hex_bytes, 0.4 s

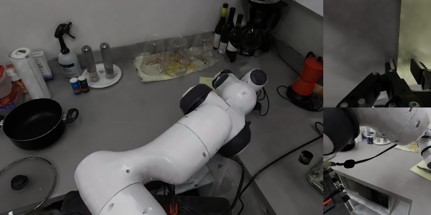R 410 856 913, 9 81 58, -98 -5 22, 30. Camera 874, 0 73 69, 100 0 0

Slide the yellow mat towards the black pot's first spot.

845853855800800800A8E
